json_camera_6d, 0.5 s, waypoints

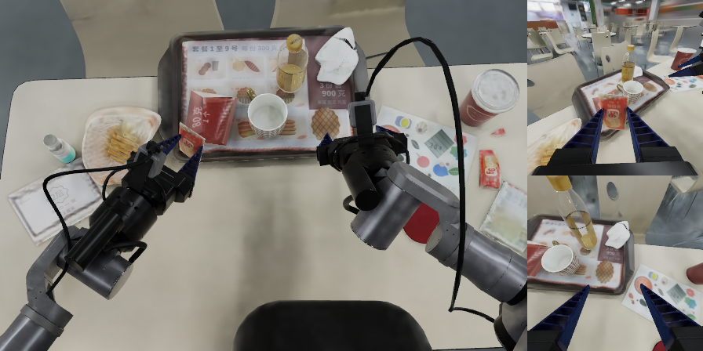R 170 -83 1068, -8 -50 86, 99 -15 0, 94. L -136 -58 1026, 50 -70 51, 85 51 -13, 44. Camera 1134, 0 -25 -97
{"right": {"position": [0.170, -0.083, 1.068], "rotation": [-0.130, -0.854, -0.504, 0.988, -0.153, 0.005], "gripper": 0.094}, "left": {"position": [-0.136, -0.058, 1.026], "rotation": [0.171, -0.494, -0.853, 0.850, 0.512, -0.126], "gripper": 0.044}}

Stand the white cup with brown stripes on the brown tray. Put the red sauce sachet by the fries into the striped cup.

{"right": {"position": [0.368, -0.079, 1.072], "rotation": [0.088, -0.747, -0.658, 0.983, 0.170, -0.061], "gripper": 0.102}, "left": {"position": [-0.003, -0.149, 1.056], "rotation": [0.166, -0.485, -0.858, 0.855, 0.505, -0.120], "gripper": 0.037}}
